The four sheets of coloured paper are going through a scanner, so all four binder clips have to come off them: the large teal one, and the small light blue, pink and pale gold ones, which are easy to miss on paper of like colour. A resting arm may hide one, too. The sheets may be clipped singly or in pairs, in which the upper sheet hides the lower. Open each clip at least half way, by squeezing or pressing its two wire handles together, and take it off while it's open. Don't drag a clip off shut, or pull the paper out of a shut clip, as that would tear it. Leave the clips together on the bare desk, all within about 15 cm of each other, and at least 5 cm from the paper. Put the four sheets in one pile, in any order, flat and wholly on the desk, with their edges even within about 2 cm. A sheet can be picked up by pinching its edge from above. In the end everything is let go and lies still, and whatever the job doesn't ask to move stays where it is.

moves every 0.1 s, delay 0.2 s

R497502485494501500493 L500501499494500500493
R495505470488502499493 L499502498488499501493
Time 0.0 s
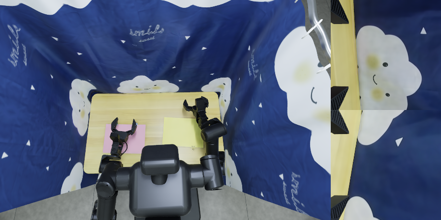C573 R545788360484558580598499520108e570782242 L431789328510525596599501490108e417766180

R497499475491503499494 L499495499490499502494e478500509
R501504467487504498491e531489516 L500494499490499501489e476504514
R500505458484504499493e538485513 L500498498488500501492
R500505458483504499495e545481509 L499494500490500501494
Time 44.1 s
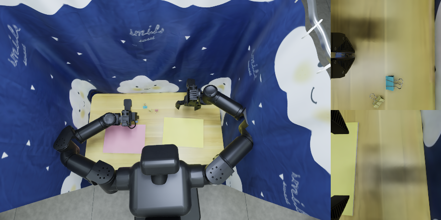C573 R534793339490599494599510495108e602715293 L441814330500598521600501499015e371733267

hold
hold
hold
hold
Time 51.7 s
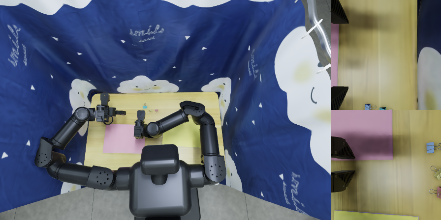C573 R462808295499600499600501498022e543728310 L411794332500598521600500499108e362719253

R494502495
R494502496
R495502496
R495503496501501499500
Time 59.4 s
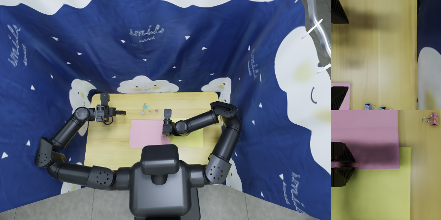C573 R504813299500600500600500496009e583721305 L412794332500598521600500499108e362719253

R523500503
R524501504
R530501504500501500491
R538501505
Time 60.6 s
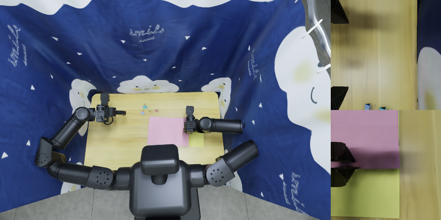C573 R538812304500600500600500494009e612714281 L412794332500598521600500499108e362719253

R523501500
R518501500
R518501499
R518501499
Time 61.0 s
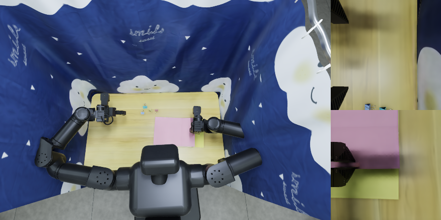C573 R549812303500600500600500494009e618713271 L412794332500598521600500499108e362719253

R515500499
R512500499
R509501499
R508501499
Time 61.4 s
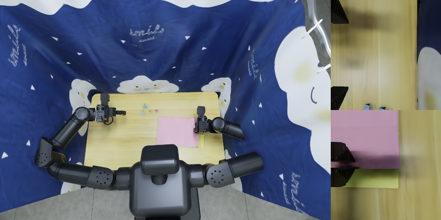C573 R555812303500600500600500494009e621713266 L412794332500598521600500499108e362719253

R508501499
R508501499
R508501499
R505501499
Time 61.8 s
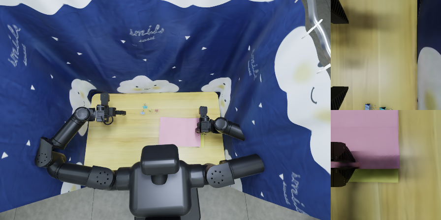C573 R558812303500600500600500494009e622713263 L412794332500598521600500499108e362719253

R502501499
R501500499
hold
hold
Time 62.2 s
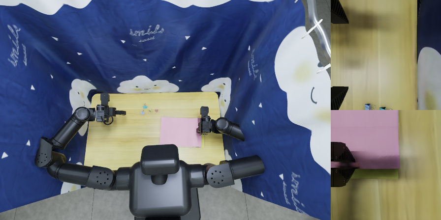C573 R560812303500600500600500494009e623714261 L412794332500598521600500499108e362719253

hold
R505504499
R509507499
R510508499
R506505499
R505504499
R506504499
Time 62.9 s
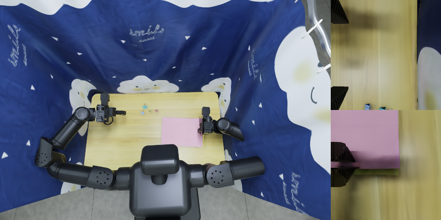C573 R563815303500600500600500494009e623714259 L412794332500598521600500499108e362719253

R507505499
R506505499
R506505499
R504504499
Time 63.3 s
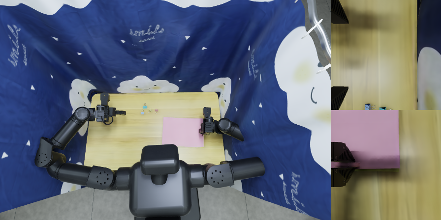C573 R565816303500600500600500494009e624714258 L412794332500598521600500499108e362719253

R502502499
hold
hold
hold
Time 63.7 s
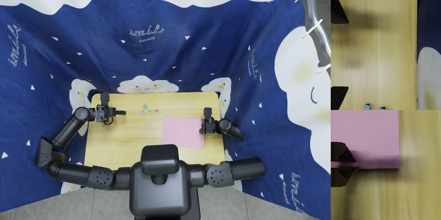C573 R566817302500600500600500494009e624714257 L412794332500598521600500499108e362719253

R501501499500501500514
R501500499500501500513
R500500500500500500511
hold
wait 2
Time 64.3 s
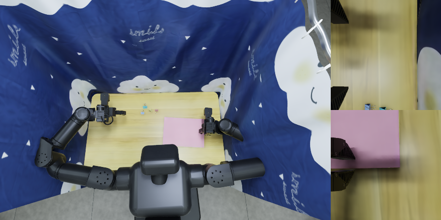C573 R566817302500600500600500493020e624714257 L412794332500598521600500499108e362719253

hold
R500481501
R500462502
R499463509502500500521
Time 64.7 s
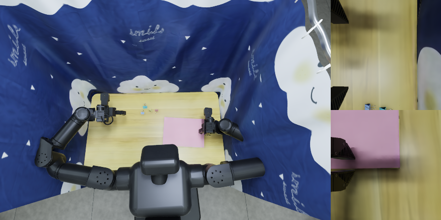C573 R566816302500600499600500494021e624714257 L412794332500598521600500499108e362719253

R499473511502500500521
R499478510501500500538
R500479511501500500528
R500479512501500500540
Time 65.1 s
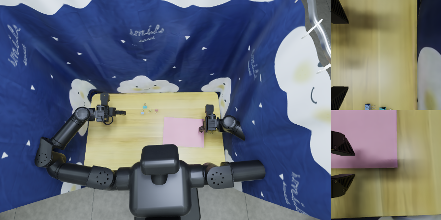C573 R566804303500600499600500494041e625713254 L412794332500598521600500499108e362719253

R499479512501500500528
R499479512501500500540
R500479512501500500528
R500487509501500500518
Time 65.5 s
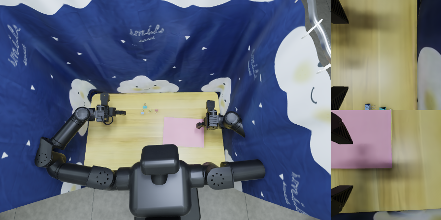C573 R566795307500600499600500494084e624712256 L412794332500598521600500499108e362719253

R500496505501500500507
hold
hold
hold
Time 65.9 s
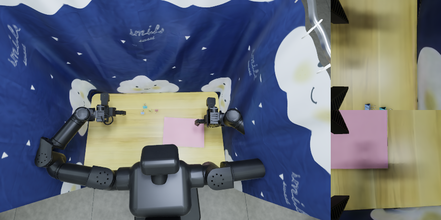C573 R566791310500600500600500494108e624711257 L412794332500598521600500499108e362719253

hold
hold
hold
hold
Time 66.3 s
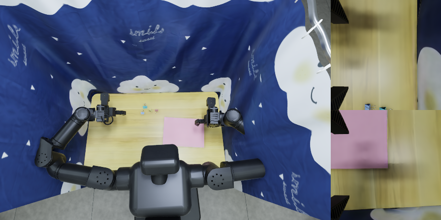C573 R566791310500600500600500494108e624711257 L412794332500598521600500499108e362719253

hold
hold
hold
hold
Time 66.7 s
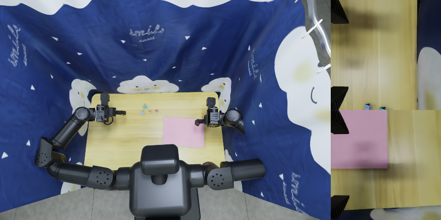C573 R566791310500600500600500494108e624711257 L412794332500598521600500499108e362719253

hold
hold
hold
hold
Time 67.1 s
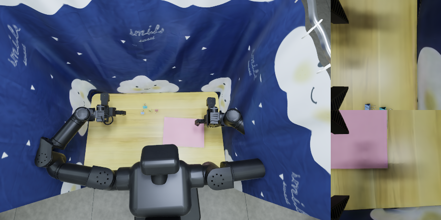C573 R566791310500600500600500494108e624711257 L412794332500598521600500499108e362719253

done
